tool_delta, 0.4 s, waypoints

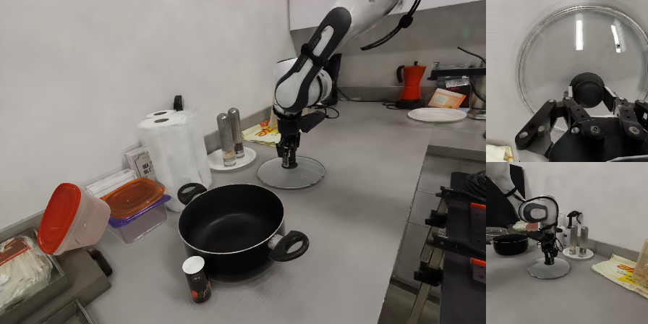R 122 391 769, 0 100 0, -63 0 -78, 46. Camera 437, -5 44 90, 99 12 0

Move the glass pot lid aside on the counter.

R503447464500500500460
